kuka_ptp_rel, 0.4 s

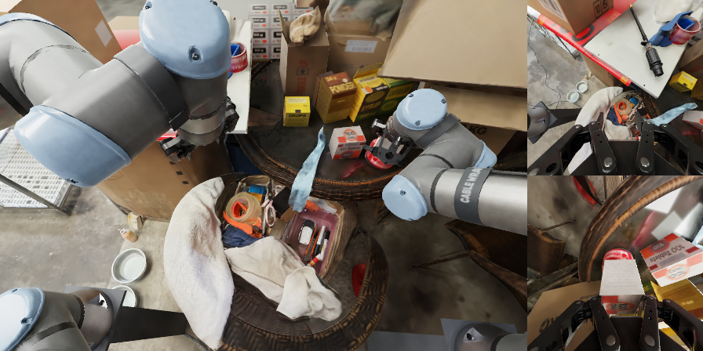R joints -46 -101 -123 -34 60 -113, 549 -324 127, 47 -24 -85, 45 89 0, 64. L joints -129 -83 -103 -80 112 -78, 335 168 332, 29 24 -93, 65 -76 0, 64. Camera 35 6 739, 51 7 -86, 8 -100 -3

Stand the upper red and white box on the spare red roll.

R: PTP_REL {A1 -0.01, A2 -0.45, A3 -0.20, A4 0.66, A5 0.00, A6 -0.01}
R: GRIP(24.8)
L: GRIP(63.7)
